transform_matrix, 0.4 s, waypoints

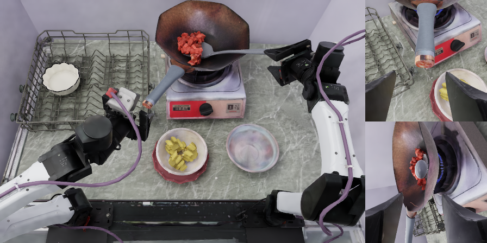R 399 -273 305, 89 22 -41, -31 -38 -87, 53. L 224 112 287, 87 -46 -17, -47 -89 -1, 69. Camera -179 23 956, 48 -4 -87, -1 -100 4
right matrix: 0.351 -0.305 0.885 0.399 -0.897 -0.380 0.224 -0.273 0.268 -0.873 -0.407 0.305; gripper: 0.053
left matrix: 0.152 -0.465 0.872 0.224 -0.086 -0.885 -0.457 0.112 0.985 -0.006 -0.175 0.287; gripper: 0.069

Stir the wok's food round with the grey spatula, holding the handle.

right matrix: 0.353 -0.305 0.885 0.429 -0.897 -0.380 0.227 -0.265 0.267 -0.873 -0.408 0.292; gripper: 0.054
left matrix: 0.148 -0.474 0.868 0.253 -0.085 -0.880 -0.466 0.094 0.985 -0.005 -0.171 0.280; gripper: 0.056
